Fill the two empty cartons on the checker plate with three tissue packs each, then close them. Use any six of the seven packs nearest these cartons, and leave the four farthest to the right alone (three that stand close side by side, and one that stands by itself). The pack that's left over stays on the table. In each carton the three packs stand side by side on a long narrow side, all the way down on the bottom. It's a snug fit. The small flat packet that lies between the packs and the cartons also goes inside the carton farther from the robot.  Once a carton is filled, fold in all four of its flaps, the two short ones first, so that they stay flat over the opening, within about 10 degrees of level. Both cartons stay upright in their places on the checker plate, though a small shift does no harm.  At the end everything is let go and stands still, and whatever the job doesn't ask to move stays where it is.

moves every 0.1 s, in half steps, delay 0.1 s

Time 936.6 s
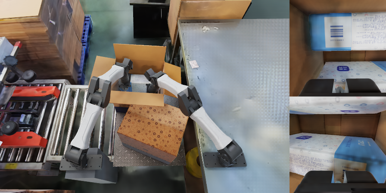C562 R506765379474597500596526494000 L469761401500598520600501493000

R507450490495500496500 L506512495
R502456496 L506512495
R495458504 L505510496
R495470506 L504504499
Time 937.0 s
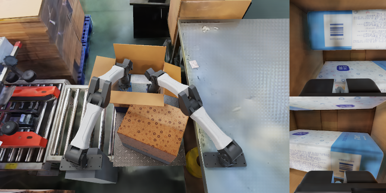C562 R507761377477597496597523493000 L469762401500598518600501493000

R497490502 L505498504
R502508496 L505494506
R502516493 L504496505
R504516495
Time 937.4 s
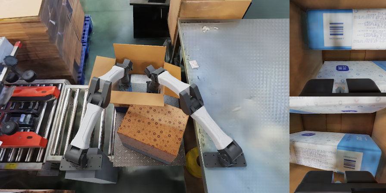C562 R506757378476597498597524493000 L469763401501598518600500494000

R502514496
R502514496
R502514496
R500510500
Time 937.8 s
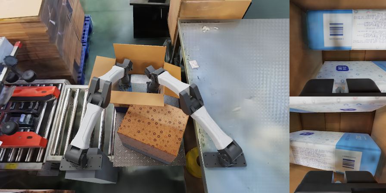C562 R507757378476597497597524493000 L469763401501598518600500494000

R500508503
R500506503
R500506503
R498506501
R498506501 L496518491498500501500
R498506501 L494538482494500502500
R498506501 L490552480494500505500
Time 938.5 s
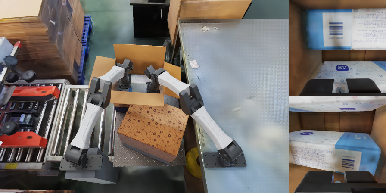C562 R507757378476597498597524493000 L469763400501599517600500494000

R498506501 L488558484495500504500
R500506500 L490548497500500503500
R500506500 L491546504502500503500
R500506500 L490546507504500505500
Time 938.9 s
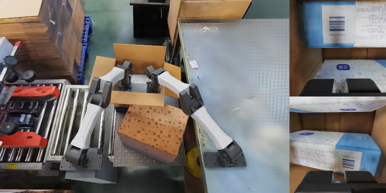C562 R507757378476597498597524493000 L469766399500599516600501494000

R500506500 L489546508505502504500
R500504500 L490542517508502504500
L493542523510502503500
R498498501 L494538532514502502500
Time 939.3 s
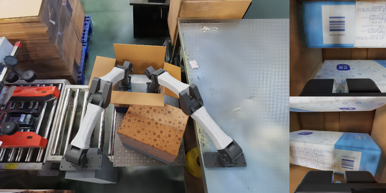C562 R507759378476597497597524493000 L469766399500599516600501494000

R497496502 L495538536516502501500
R497496502 L495536536516502501500
R498496501 L497536540517502500500
L498534544518502501500
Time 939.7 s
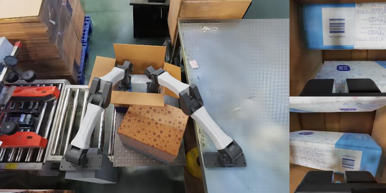C562 R506758378476597498597524493000 L469766400500598518600501494000

L500534543517502500500
L500530540517500500500
L499524536514500499500
L499524528512500499500
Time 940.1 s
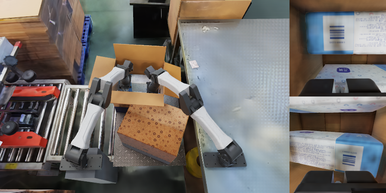C562 R506758378476597498597524493000 L469766403500598521600502494000

L498524524510502500500
L498524524510502500500
L497524522509502498500
L499524521509502498500
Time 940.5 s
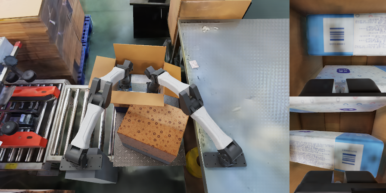C562 R507759378476597498597524493000 L469766403500597522600502494000

L499524521509502498500
R498496501 L498524517507500500500
R498496501 L496522508
R498496501 L495520494
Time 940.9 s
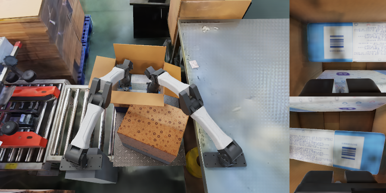C562 R507759378476597497597524493000 L469766408501596529600500494000

R498496501 L494520482492500503500
R498496501 L493518475490502503500
R498496501 L494518472488502504500
R498496501 L493518470487502502500
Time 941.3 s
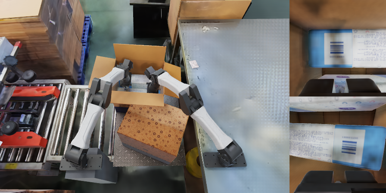C562 R507759378476597497597524493000 L470767410501595532600500494000

R498494501 L493516470487500502500
R498494501 L493516468487500502500
R498494501 L493516468487500502500
R498494504 L493516468487500502500
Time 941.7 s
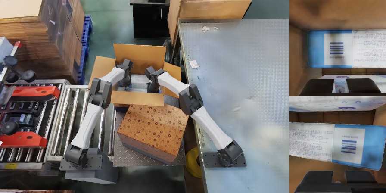C562 R507759377476597497597523493000 L470767410502595532600500494000

R498492504 L493516468487500502500
R498492504 L493516468487500502500
R497508512506502501500 L493516468487500502500
R496524521508502501500 L493516468487500502500
R495538524510502500500 L493516468487500502500
R499548521507502500500 L493516468487500502500
R501552514506502498500 L493516468487500502500
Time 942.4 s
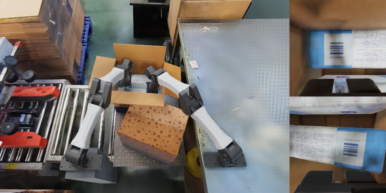C562 R506759380475597501597525494000 L470767410502595532600500494000

R507562502 L493516468487500502500
R512566496498502494500 L493516468487500502500
R512568493496502495500 L493516468487500502500
R511562492496502495500 L493516468487500502500
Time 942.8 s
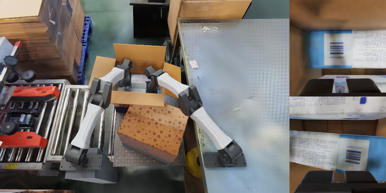C562 R505762382474597504596526494000 L470767410502595532600500494000

R510554493496502495500 L493516468487500502500
R510550493 L493516468487500502500
R510554490495502496500 L493516468487500502500
R510552487495502496500 L493516468487500502500
